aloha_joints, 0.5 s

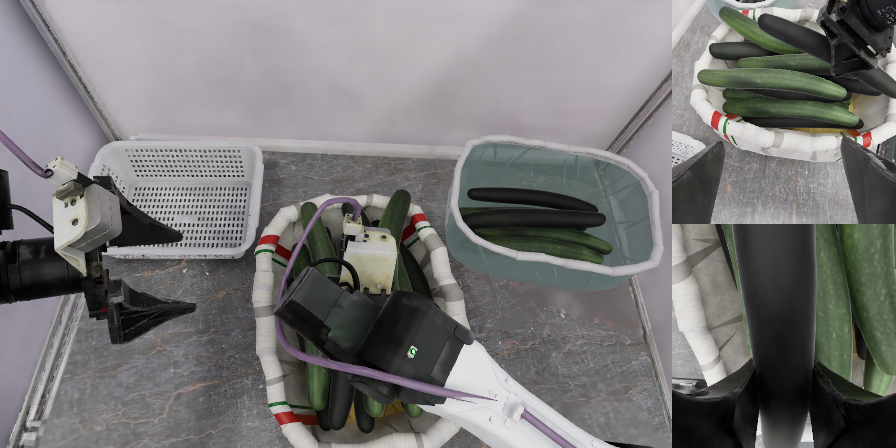R joints 57 108 126 -86 25 57, 245 0 277, 53 6 -85, -4 -99 -10, 31. L joints 6 88 118 -89 68 56, 279 191 414, 29 -90 -31, -95 -31 2, 87. Camera 70 20 888, 49 -1 -87, 0 -100 1
[0.112, 1.538, 2.061, -1.552, 1.191, 0.982, 1.00, 1.001, 1.893, 2.201, -1.505, 0.438, 0.996, 0.36]

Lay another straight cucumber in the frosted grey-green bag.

[0.112, 1.538, 2.061, -1.552, 1.191, 0.982, 1.00, 0.774, 1.879, 2.230, -1.546, 0.219, 0.637, 0.19]
